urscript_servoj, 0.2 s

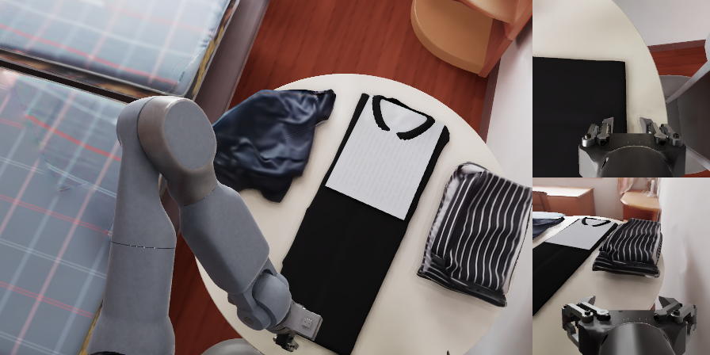R joints -117 71 69 136 25 -29 -31, 299 -329 110, 78 22 -58, 27 -96 0, 103. L joints 131 73 -65 -134 -94 20 -20, 196 4 21, -1 -31 -95, -100 1 1, 46. Camera 93 42 1187, 33 15 -93, 42 -91 0
servoj([-2.0457, 1.2389, 1.2119, 2.3676, 0.4291, -0.5018, -0.5374]) # right
rq_move(0) # right
servoj([2.2782, 1.2735, -1.1280, -2.3362, -1.6474, 0.3461, -0.3517]) # left
rq_move(142) # left

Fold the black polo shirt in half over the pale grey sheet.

servoj([2.2792, 1.2753, -1.1278, -2.3389, -1.6466, 0.3453, -0.3643]) # left
rq_move(251) # left
